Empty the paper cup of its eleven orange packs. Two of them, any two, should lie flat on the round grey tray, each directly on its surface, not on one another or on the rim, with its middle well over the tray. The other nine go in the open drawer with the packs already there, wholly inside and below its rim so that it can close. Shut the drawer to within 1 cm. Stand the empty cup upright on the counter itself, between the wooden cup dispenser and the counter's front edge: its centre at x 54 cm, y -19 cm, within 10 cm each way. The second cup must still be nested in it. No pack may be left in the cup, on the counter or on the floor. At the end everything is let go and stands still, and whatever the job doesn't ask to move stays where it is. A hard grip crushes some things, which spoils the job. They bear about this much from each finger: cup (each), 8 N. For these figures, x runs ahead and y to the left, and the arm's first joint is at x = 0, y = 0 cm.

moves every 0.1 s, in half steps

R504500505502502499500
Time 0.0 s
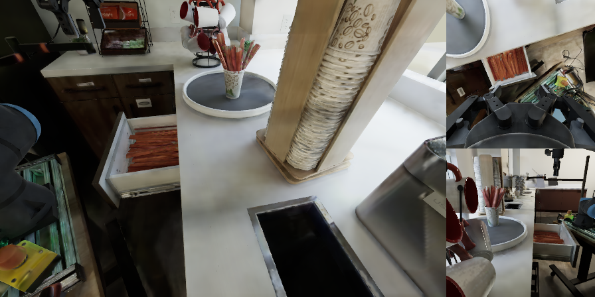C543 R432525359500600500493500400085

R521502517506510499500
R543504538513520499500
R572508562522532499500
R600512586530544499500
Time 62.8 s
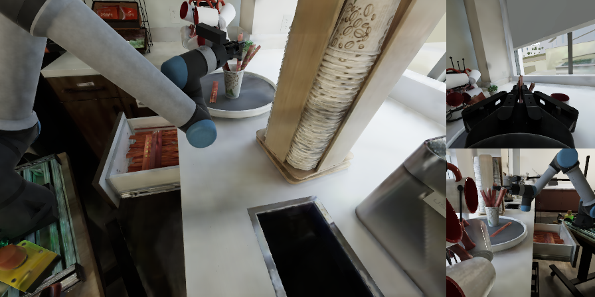C543 R519541423565491575576513436005

R498482495
R498490496
R499494498
hold
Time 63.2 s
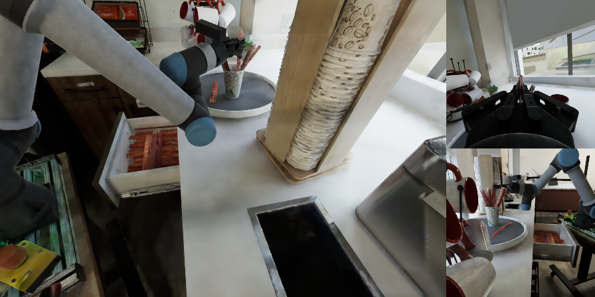C543 R519539422565491575576513436005

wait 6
R498484495
R489436481
R471372460
R447306436
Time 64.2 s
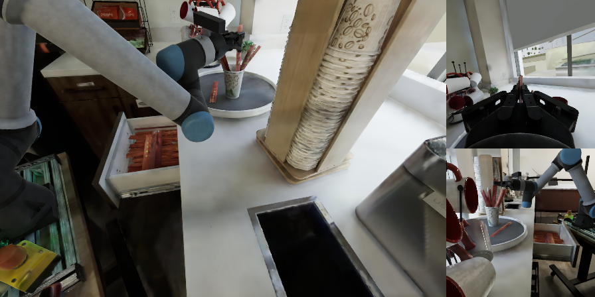C543 R518531420565491575576513436005

R417258417
R427302430
R403296425
R388308426
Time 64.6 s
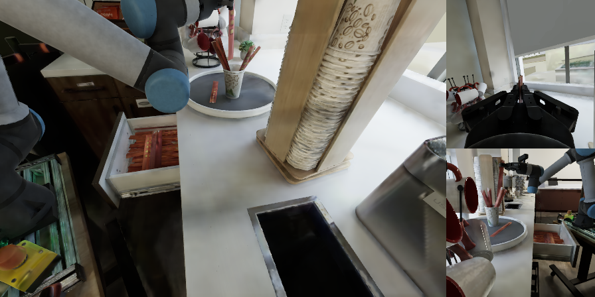C543 R509505411565491575576513436005

R380320429
R395354442
R425402459
R454444477
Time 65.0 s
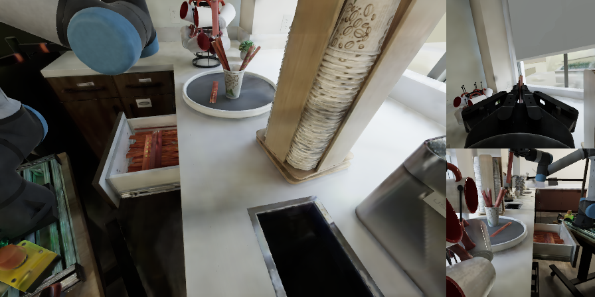C543 R496486404565491575576513436005

R475472489
R489488494
R495496498
hold
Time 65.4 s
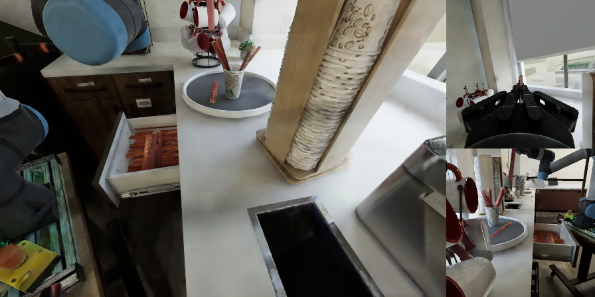C543 R494484403565491575576513436005

hold
R503504501
R503504501
R503502501
R503502501
R503502501
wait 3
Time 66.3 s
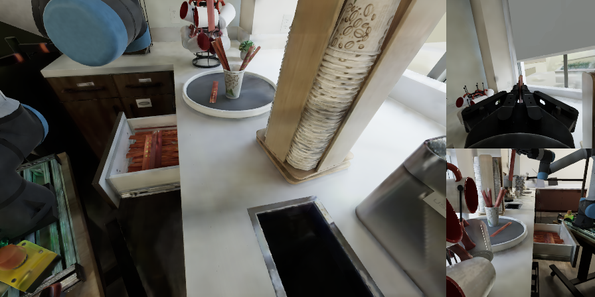C543 R494484403565491575576513436005

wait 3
R501500502502500504496
R502508504504502509496
R503522507509502520496
R503536512515504533496
R501556517521506547496
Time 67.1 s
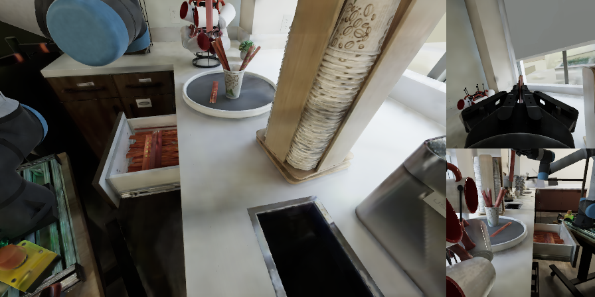C543 R494485403566492575575519436005

R501574522527508560496
R496592526533512573496
R491610528537516582496
R484626529538520590496
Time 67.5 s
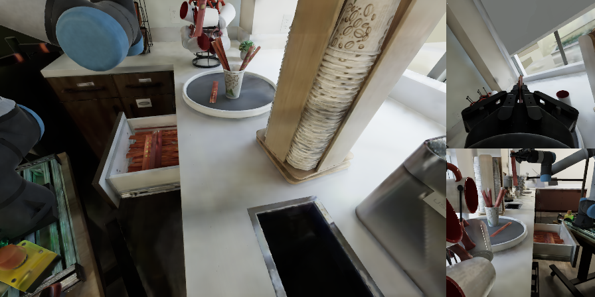C543 R495496407570503571561549438005

R477642528541526596496
R468654526540530598496
R458666523539534601496
R449674519536540600496
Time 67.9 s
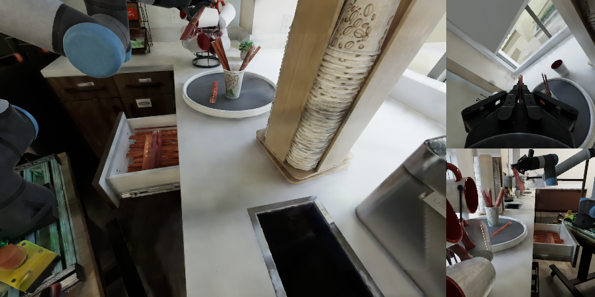C543 R493512410573519566533575442005

R438678513534544599496
R430678505531548593496
R422676498527550589496
R417670491522552582496
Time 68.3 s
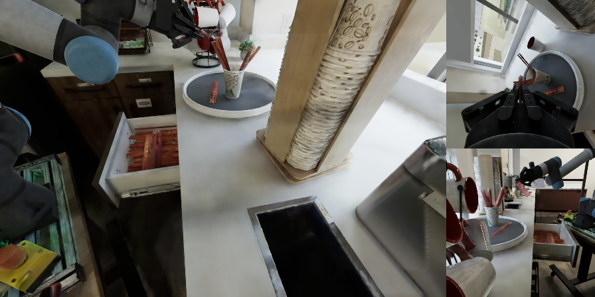C543 R485535412571543555484587454005

R415660486518552575496
R414648479514550566496
R417634476510548557496
R423616475507544550496
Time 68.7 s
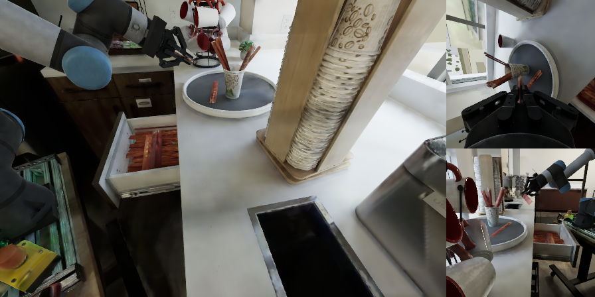C543 R475554410567560544450580467005

R432598476505538540496
R444578477503532531496
R457556482501522522496
R470536487501514513496
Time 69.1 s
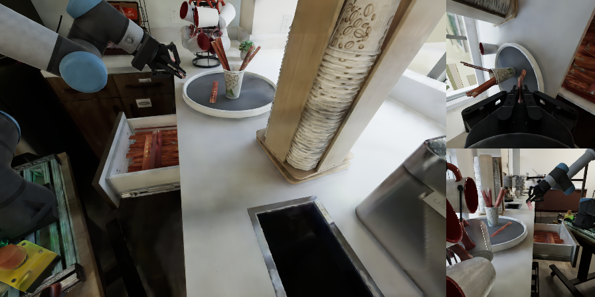C543 R468564407563568536435572476005

R481520491501508506496
R489510494
R494504496
R494502496
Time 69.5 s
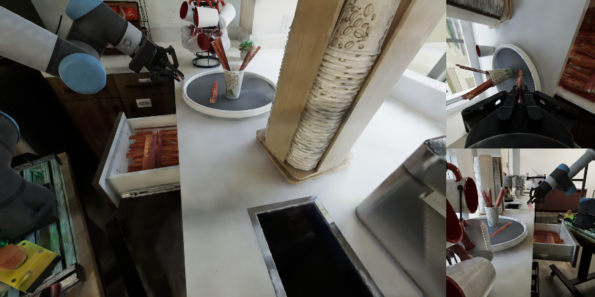C543 R467565407563570535434571478005

R497502497
R497502497
hold
hold
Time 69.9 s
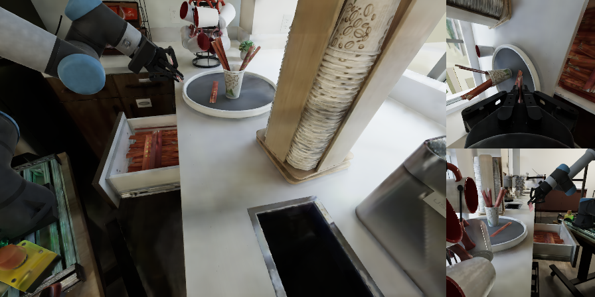C543 R467566407563570534433571478005

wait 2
R508504507499504503496
R521516528500512511496
R541538558499524518496
R562564593499536527496
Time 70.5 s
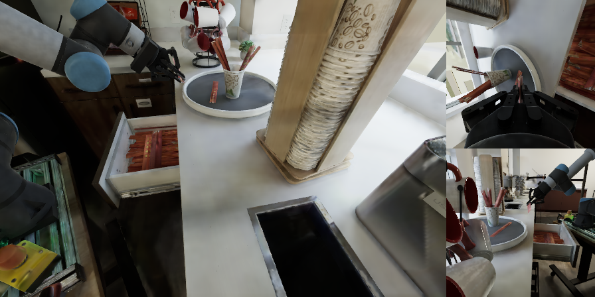C543 R469567409562572532430569481005

R571590624496548530496
R571610643493554529496
R562620652492556526496
R546616642491552519496
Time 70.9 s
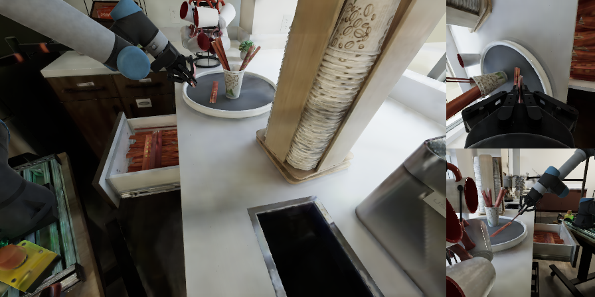C543 R476577422558579520420560494005

R532596615492540512496
R517566578494526507496
R511542548497516503496
R505524526498508501496
